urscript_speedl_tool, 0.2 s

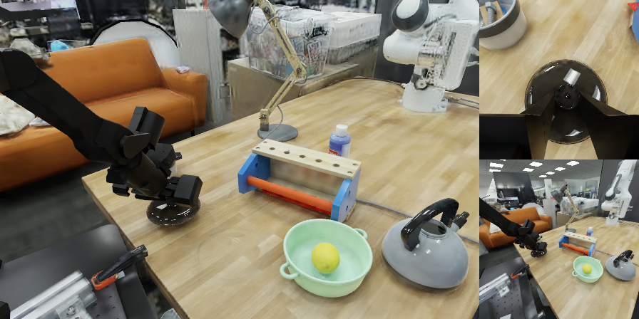R -178 407 555, 16 83 53, 96 1 -30, 28. Camera 471, -2 49 87, 100 5 0

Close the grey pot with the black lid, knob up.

speedl(in_tool([0.018, -0.014, 0.003, 0.00, 0.00, 0.00]), a=5)
rq_move(190)
